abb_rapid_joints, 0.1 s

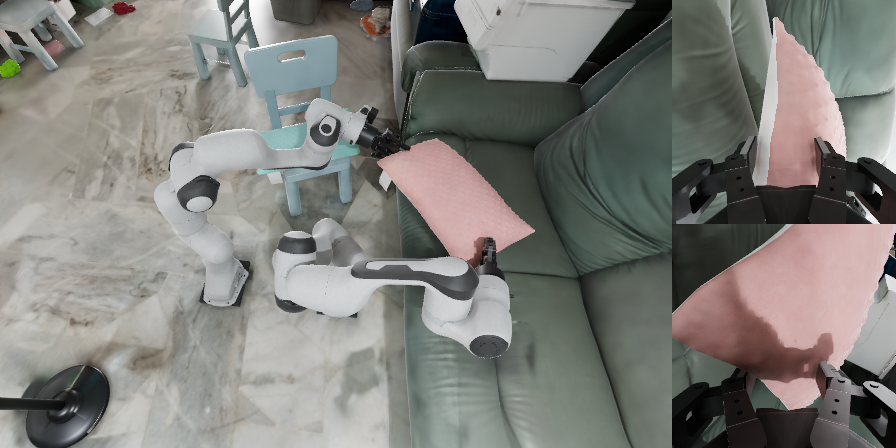R joints -46 -51 -57 -112 23 94 129, -104 -653 612, 87 -26 -42, 47 16 87, 53. L joints -31 -2 -32 -103 -77 141 -43, 233 -429 603, -22 -93 -30, -16 -27 95, 48. Camera -553 -283 1453, 51 5 -86, 9 -100 0
T_ROB_R: MoveAbsJ [-45.8,-50.7,-57.5,-112.4,22.8,94.4,129.5], vmax, fine, tool0;
T_ROB_R: g_MoveTo 52.8;
T_ROB_L: MoveAbsJ [-31.1,-1.5,-32.1,-102.8,-77.3,140.8,-42.7], vmax, fine, tool0;
T_ROB_L: g_MoveTo 47.7;

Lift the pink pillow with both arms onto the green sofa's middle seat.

T_ROB_R: MoveAbsJ [-44.3,-50.0,-60.3,-109.0,21.9,92.6,129.4], vmax, fine, tool0;
T_ROB_R: g_MoveTo 16.9;
T_ROB_L: MoveAbsJ [-33.5,2.9,-34.5,-98.9,-74.3,142.6,-43.6], vmax, fine, tool0;
T_ROB_L: g_MoveTo 10.2;
